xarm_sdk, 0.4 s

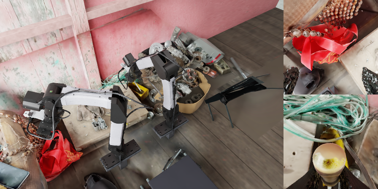R 414 -164 68, 48 -15 -86, 9 -97 22, 29. L 171 413 254, 21 26 -94, 76 -65 -1, 93. Camera -499 377 1064, 56 -38 -74, -56 -83 0
right.set_servo_cartesian([414.2, -163.8, 68.1, 166.0, -27.2, 11.8])
right.set_gripper_position(260)
left.set_servo_cartesian([171.1, 413.1, 253.9, -179.6, -19.6, 49.4])
left.set_gripper_position(839)

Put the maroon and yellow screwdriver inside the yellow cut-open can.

right.set_servo_cartesian([436.3, -175.5, 82.2, 164.2, -33.7, 12.7])
right.set_gripper_position(0)
left.set_servo_cartesian([171.1, 413.0, 253.7, -179.6, -19.5, 49.4])
left.set_gripper_position(850)
